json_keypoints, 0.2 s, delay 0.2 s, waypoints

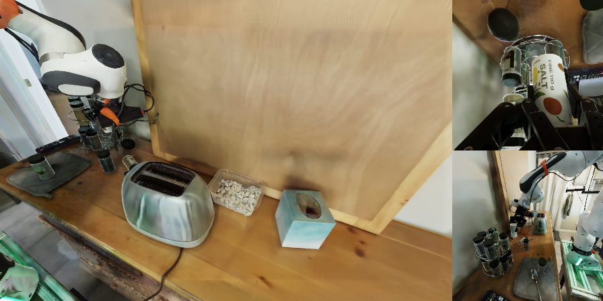R 481 147 194, 15 63 -76, -97 26 2, 41. Camera 107 -561 542, 74 34 -58, 46 -89 7
{"arm": {"points": [463.1, 70.7, 284.6, 511.2, 138.9, 193.1, 451.8, 154.6, 194.2]}}

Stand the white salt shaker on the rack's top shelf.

{"arm": {"points": [461.4, 111.9, 357.6, 495.9, 179.0, 263.6, 475.0, 186.2, 263.7]}}
